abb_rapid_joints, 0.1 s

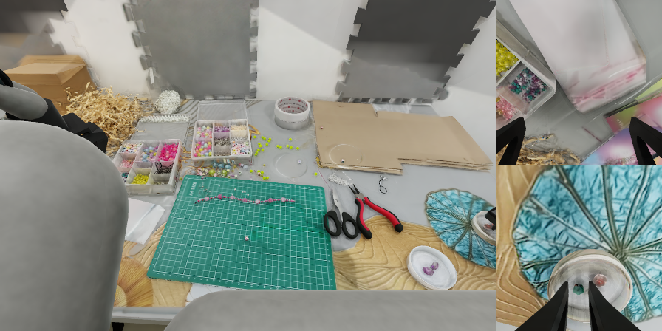R joints -107 92 -116 -103 -7 -20 -59, 284 -391 19, 0 0 -100, 93 37 0, 17. L joints -33 115 -29 -124 -2 -35 -65, 366 372 74, -1 0 -100, -76 65 1, 89. Torso joints 400. Base. Camera 66 61 404, 70 0 -72, 0 -100 1
T_ROB_R: MoveAbsJ [-106.8,91.8,-116.2,-103.0,-7.3,-20.5,-59.5], vmax, fine, tool0;
T_ROB_R: g_MoveTo 16.8;
T_ROB_L: MoveAbsJ [-33.0,114.8,-29.4,-124.4,-2.3,-34.9,-65.0], vmax, fine, tool0;
T_ROB_L: g_MoveTo 89.0;
Set_torso [400.0];
Set_base [0.0,0.0,0.0];

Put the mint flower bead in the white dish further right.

T_ROB_R: g_MoveTo 22.2;
